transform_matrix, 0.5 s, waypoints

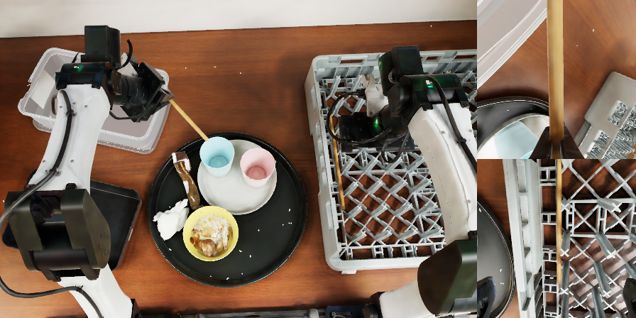R 335 -231 178, 13 9 -99, 0 -100 -9, 89. L 463 162 169, 33 -50 -80, 52 -61 60, 7. Camera 33 28 902, 36 -1 -93, -4 -100 0
right matrix: 0.992 -0.005 0.126 0.335 -0.016 -0.996 0.086 -0.231 0.125 -0.087 -0.988 0.178; gripper: 0.089
left matrix: 0.786 0.522 0.330 0.463 0.615 -0.610 -0.500 0.162 -0.060 0.596 -0.801 0.169; gripper: 0.007

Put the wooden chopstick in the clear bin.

right matrix: 0.997 0.010 0.081 0.331 0.009 -1.000 0.013 -0.249 0.082 -0.012 -0.997 0.163
left matrix: 0.258 0.833 0.489 0.549 0.966 -0.220 -0.135 0.308 -0.005 0.508 -0.861 0.159; gripper: 0.000
